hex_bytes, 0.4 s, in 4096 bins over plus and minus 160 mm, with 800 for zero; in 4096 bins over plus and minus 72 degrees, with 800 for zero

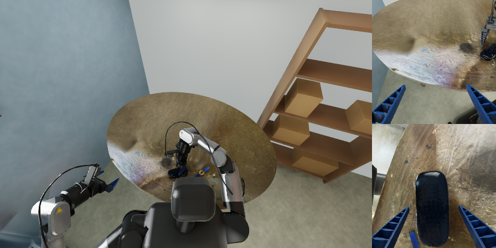R -49 999 434, -26 85 -46, -24 41 88, 87. L -412 827 321, 32 60 74, 92 -2 -39, 101. Camera 1039, 0 77 64, 100 0 0

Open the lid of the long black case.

8007ED8137A88017E0209800800800800800800000
